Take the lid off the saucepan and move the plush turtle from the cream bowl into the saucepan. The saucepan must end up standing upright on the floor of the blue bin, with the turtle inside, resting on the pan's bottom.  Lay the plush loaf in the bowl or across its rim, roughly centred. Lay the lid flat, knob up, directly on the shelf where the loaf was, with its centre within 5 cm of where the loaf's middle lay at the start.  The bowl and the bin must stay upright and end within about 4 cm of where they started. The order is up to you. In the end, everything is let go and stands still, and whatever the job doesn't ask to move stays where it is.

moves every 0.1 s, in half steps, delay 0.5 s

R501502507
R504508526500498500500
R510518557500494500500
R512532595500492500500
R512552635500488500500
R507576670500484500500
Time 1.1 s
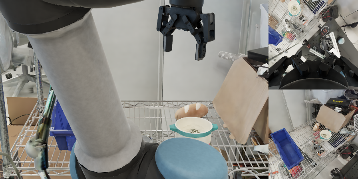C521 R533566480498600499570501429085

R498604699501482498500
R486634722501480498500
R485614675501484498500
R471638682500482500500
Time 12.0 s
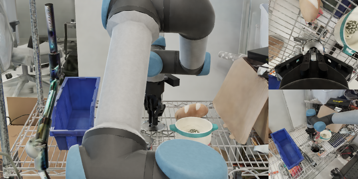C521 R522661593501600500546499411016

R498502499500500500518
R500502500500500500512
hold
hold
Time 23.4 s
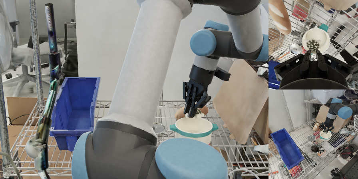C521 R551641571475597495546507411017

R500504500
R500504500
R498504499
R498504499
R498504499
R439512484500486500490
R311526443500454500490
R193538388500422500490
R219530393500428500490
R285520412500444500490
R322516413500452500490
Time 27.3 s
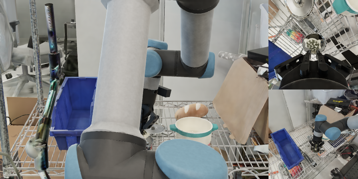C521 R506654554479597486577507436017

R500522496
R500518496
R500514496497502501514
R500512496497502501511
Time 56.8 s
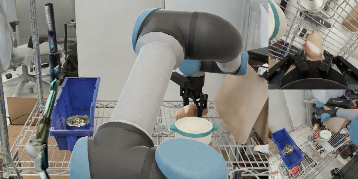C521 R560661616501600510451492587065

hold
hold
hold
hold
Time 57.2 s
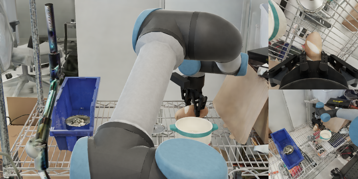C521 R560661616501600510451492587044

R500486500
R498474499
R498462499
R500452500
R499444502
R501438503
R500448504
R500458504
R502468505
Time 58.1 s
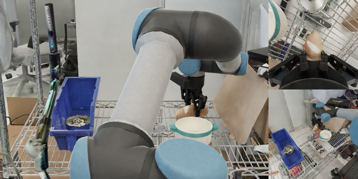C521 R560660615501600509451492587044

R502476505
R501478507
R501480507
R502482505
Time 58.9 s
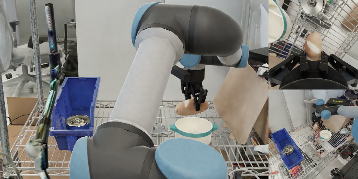C521 R560654615501600509451493587044

hold
R500504500
hold
hold
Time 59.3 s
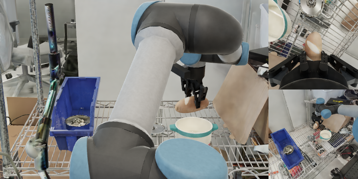C521 R560652616501600510451492587044

R499504497
R499506497
R499506497
R499506497
R499500493
R501490478
R502474457
R502454428
R501436400
R499424370
R493420345
R488420328
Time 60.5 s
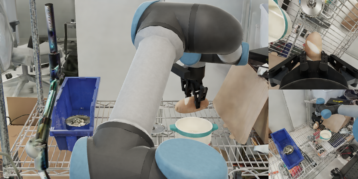C521 R560652615501600509451492587044

R484428322
R479436326
R482448345
R484462379
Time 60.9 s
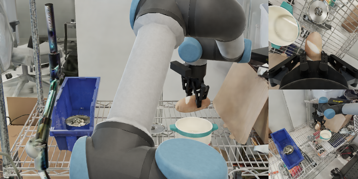C521 R559646604501600509451493587044

R490474419
R495484452
R500488476
R502492490
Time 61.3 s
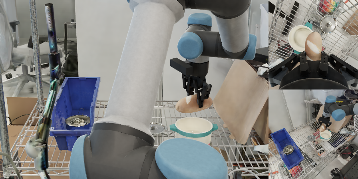C521 R557638584501600509451493587044

R503492497
R504494500
R504494500
R504496502
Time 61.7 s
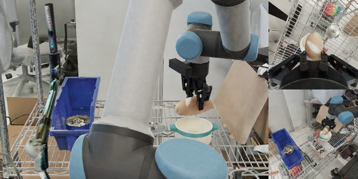C521 R555635572501600509451493587044

R502496501
hold
hold
hold
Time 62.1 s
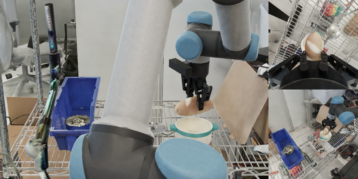C521 R555635571501600509451492587044

hold
hold
R498514499
R498526499
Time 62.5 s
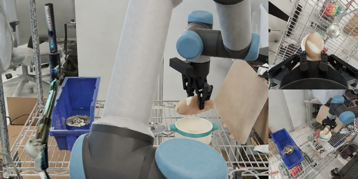C521 R556634571501600510451492587044

R496530498
R496542498
R495548498
R495548498
R495550498
R495554496
R495550496
R495546496
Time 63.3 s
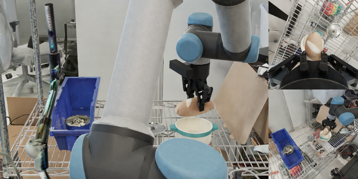C521 R556636571501599510451492587044

R495538496
R495534498
R495530498
R495526498
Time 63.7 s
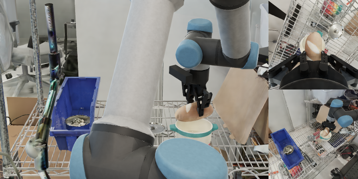C521 R556641571502599510451492587044

R495520496
R495516496497500501532
R495514496497500501532
R495512496498500499532
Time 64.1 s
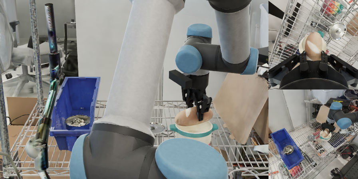C521 R556644571502599510451492587044

R497512497498500499532
R496510498500500500528
R499508497500500500512
R499506497
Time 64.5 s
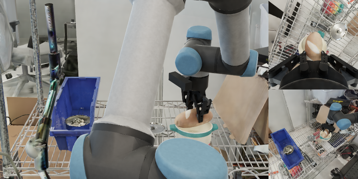C521 R556646571501599510451492587044

hold
hold
hold
hold
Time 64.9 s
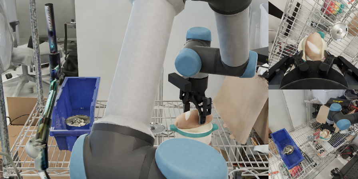C521 R555647571501599510451492587076

hold
hold
R501484503
R501472503
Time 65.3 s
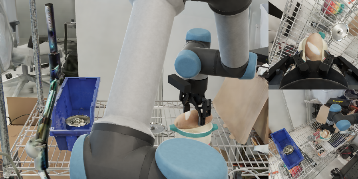C521 R555648571501599510451492587075

R501460503
R501458503
R501452503
R501448503
R503446503
R503450503
R502448505
R502446505
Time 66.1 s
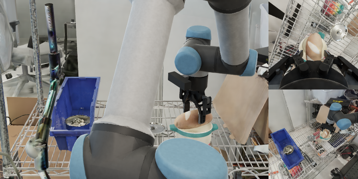C521 R555645570501600509451492587075

R502444505
R503448503
R501458503
R501470503
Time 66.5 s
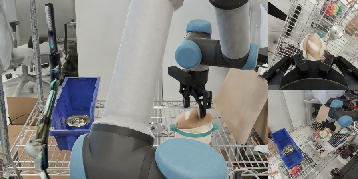C521 R555640570501600509451492587075

R501478503
R503484503
R503488503
R501492503
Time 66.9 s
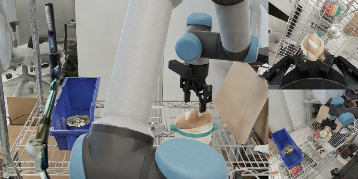C521 R555635571501600509451492587075

R501496503
hold
hold
hold
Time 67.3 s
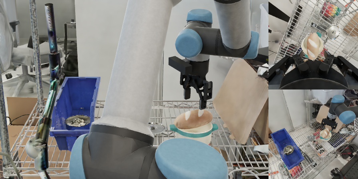C521 R555633571501600510451492587075

hold
R500504500
R500504500
hold
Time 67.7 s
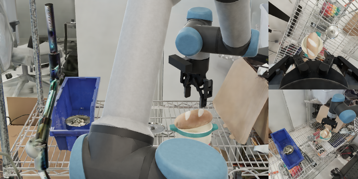C521 R555631571501599510451492587075

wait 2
R483508514497500501500
R439520554493500501500
R378536596488500503500
R319554629483500503500
R286562634481500503500
R324552603484500502500
R352544576487500501500
R403530544492500499500
R441518524
R469510510
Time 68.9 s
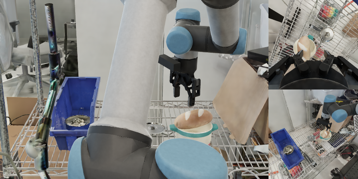C521 R544635581500600506451495587075

R485506504
R493504501
R496502498
hold
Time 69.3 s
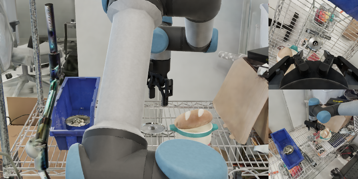C521 R525640592499600501451499587075

hold
hold
hold
hold
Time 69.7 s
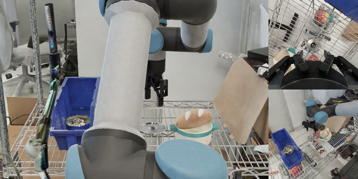C521 R522641593500600500451500587075

R503512499500500500491
R502522501500500500491
R502532501500500500491
R502542501
R500548500500500500489
R500550500500500500491
R500552500500500500482
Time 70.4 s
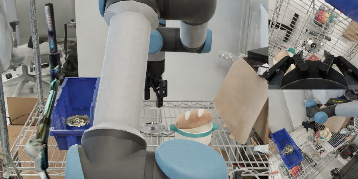C521 R522642593500600500451500587075

R500554500500500500482
R500554500500500500489
R500552500500500500483
R500550500500500500490
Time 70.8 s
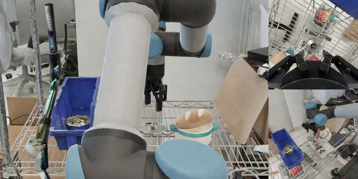C521 R522646593500600500451500587066

R500546500500500500491
R500542500500500500492
R500538500
R500536500
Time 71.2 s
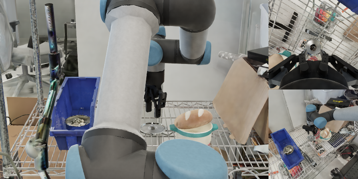C521 R522652593500600500451500587049

R500530500
R500526500
R500524500
R500520500
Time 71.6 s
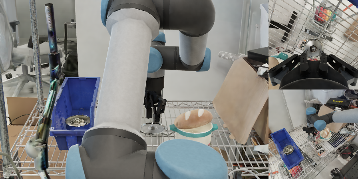C521 R522657593500600500451500587040

R500514500
R500510500
R500508500500500500460
R500506500500500500460
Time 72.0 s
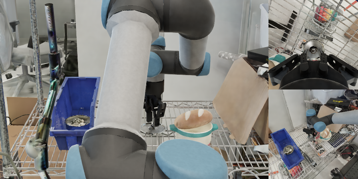C521 R522660593500600500451500587040

R500504500500500500460
hold
R500500500500500500473
R501496498500500500484
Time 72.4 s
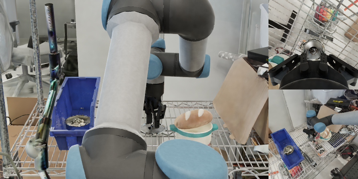C521 R522662593500600500451500587040

R501496498500500500484
R501496498500500500484
hold
hold
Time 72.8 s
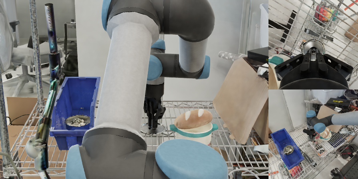C521 R522662593500600500451500587016

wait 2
R501484498
R501472498
R501460498
R500454500
R500460500
R499468502
R501476503
R501480503
R501482503
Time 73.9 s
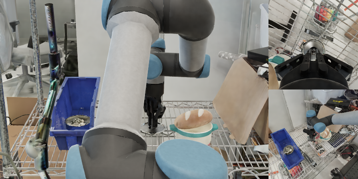C521 R522661592500600499451501587016

R501484503
R501486503
R501490503
R499494502
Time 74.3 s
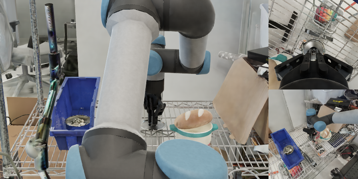C521 R522659592500600499451501587016

hold
hold
hold
hold
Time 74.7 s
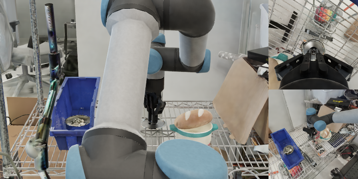C521 R522657592500600500451500587016

R509502509
R535502533
R574500564
R620502594
R659504611
R683504615
R692506604
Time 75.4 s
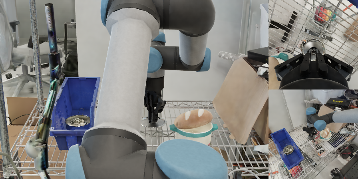C521 R522656593500600500451500587016

R679506585
R642508559
R598510535
R560510518
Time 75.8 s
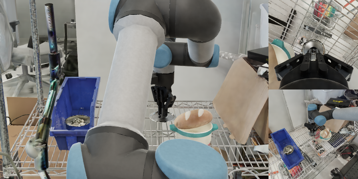C521 R534655603501600500451500587016

R532512508
R517512501
R509512500
R505514498
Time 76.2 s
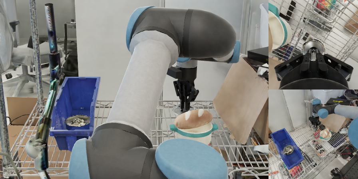C521 R554654614501600501451500587016

R503512497
R501510498
R499506497
hold
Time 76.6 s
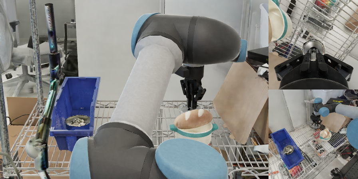C521 R559654616501600501451500587016

hold
hold
hold
hold
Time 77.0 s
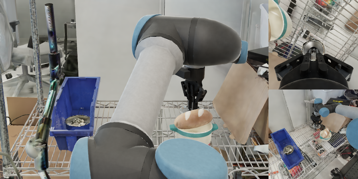C521 R560656616500600500451500587016

R499496502
R499496502
R499494502
R499494502
R499504502
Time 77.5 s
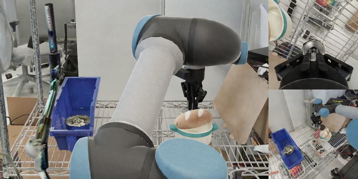C521 R560656616500600500451501587016

R499512502
R499520502
R499528502
R498528499
R499528497
R499528497
R499528497
R497530497
R497526497
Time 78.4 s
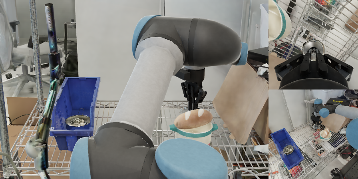C521 R560657616501600500451500587016

R497522497
R497518497497500501524
R497516497497500501524
R497514497497500501524
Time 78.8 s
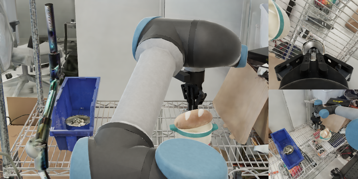C521 R560659616501600501451500587016

R499510497499500502524
R500504500500500500518
hold
hold
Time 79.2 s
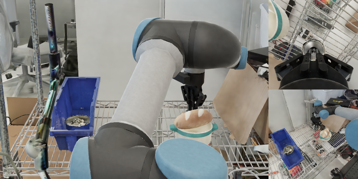C521 R560660616501600500451500587016

hold
hold
hold
hold
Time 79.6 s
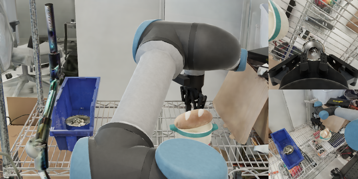C521 R560662616500600499451501587039

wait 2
R500486500500500500540
R500474500500500500540
R500462500500500500540
R500456500500500500540
R500462500500500500533
R500470500500500500518
R499478502500500500506
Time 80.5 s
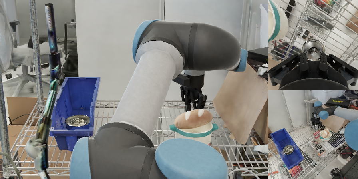C521 R560662616500600500451500587039

R501484503500500500505
R501488503
R501492503
R501496503
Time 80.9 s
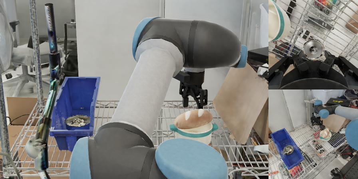C521 R560659616500600499451501587079

hold
hold
hold
R500504500
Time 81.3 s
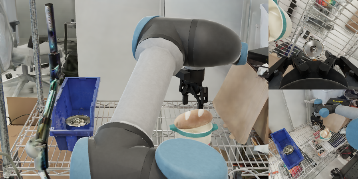C521 R560657616500600499451501587085

R501506498
R499506497
R499506497
R499506497
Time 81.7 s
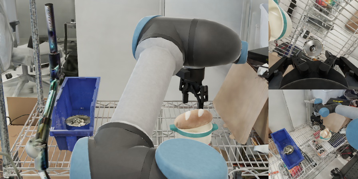C521 R560656616500600500451500587085

R499504497
hold
hold
hold
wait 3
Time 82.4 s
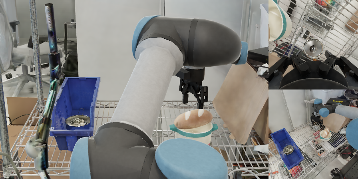C521 R560656616500600500451500587085

R502456490
R501364459
R498276422
R499294425
R497302420
R498366440
R500416461
R502452477
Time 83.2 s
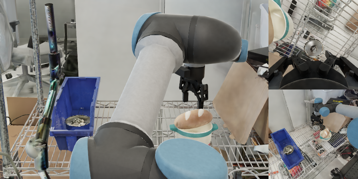C521 R560651614500600499451501587085

R503476488
R503488493
R503492497
R503496497
